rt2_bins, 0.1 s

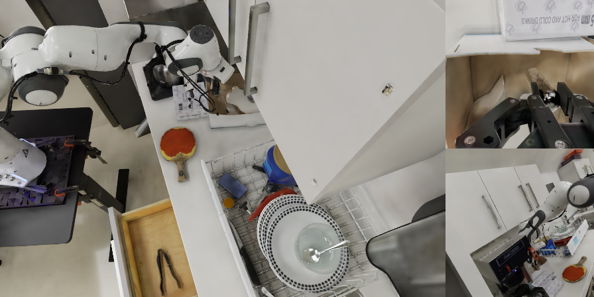R 766 235 140, 11 17 -98, -5 98 17, 27. Camera 739 -510 1071, 3 45 -89, 100 -8 -1

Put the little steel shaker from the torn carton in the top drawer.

0 125 127 140 128 126 128 255
